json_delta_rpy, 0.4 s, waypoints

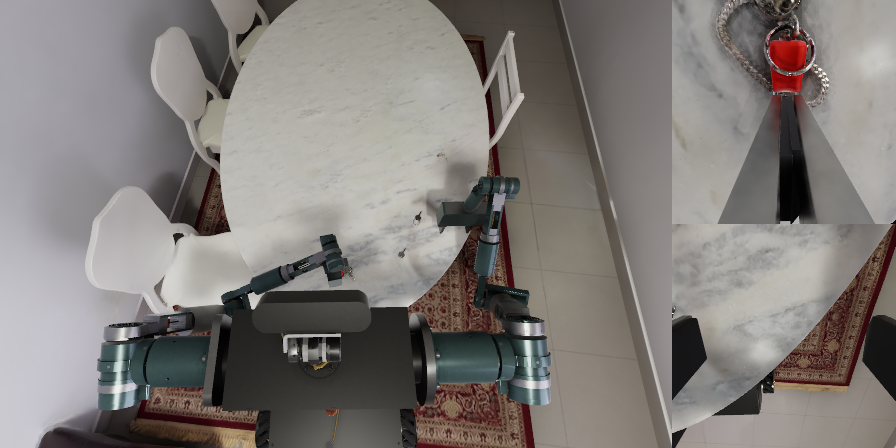R 427 -425 145, 1 -2 -100, -2 -100 2, 80. L 316 -9 47, 1 -1 -100, -98 -18 -1, 0. Camera -47 -39 1204, 43 1 -90, -1 -100 -2

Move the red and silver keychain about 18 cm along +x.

{"right": {"rotation": {"roll": 0.0, "pitch": -0.1, "yaw": 0.0}}, "left": {"position": {"x": 0.7, "y": -0.9, "z": -6.9}, "rotation": {"roll": 0.0, "pitch": 0.0, "yaw": -0.4}, "grip": 0.63}}
